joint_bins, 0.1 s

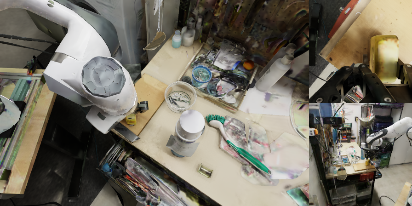R joints 9 14 -19 -113 22 120 60, 583 -29 72, -4 26 -97, 99 13 0, 42. Camera 687 -285 651, -3 45 -89, 100 6 0

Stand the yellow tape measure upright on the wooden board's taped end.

127 128 129 128 128 128 127 202
